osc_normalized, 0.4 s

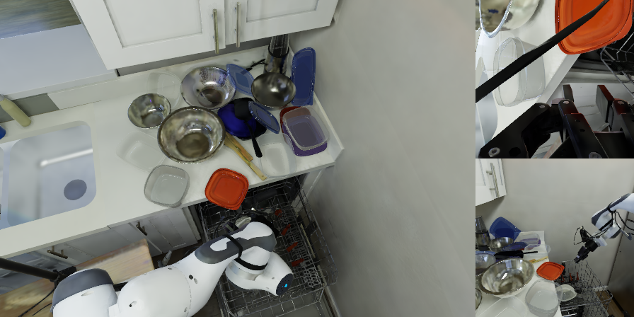R 450 217 110, -20 79 -57, 41 -47 -79, 30. Camera 360 -75 1187, 19 42 -89, 92 -38 1

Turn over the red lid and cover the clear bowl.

[0.208, -0.104, -0.067, 0.085, 0.235, -0.398, 0.31]
